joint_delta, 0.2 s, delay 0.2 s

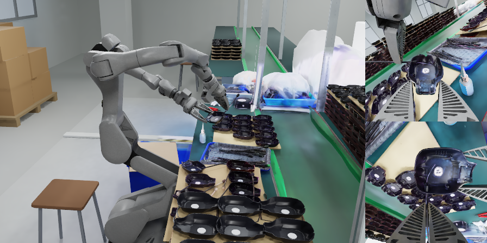R joints 19 3 -110 -75 -53 35 29, 576 260 179, 46 40 -79, -76 64 -12, 3. L joints 147 63 -29 -131 -29 7 -2, 475 255 121, 83 -39 -41, -54 -73 -42, 63. Camera 530 -1767 829, -10 93 -34, 99 10 0

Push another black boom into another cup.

R499505498509499503494497 L500500500501500500500460
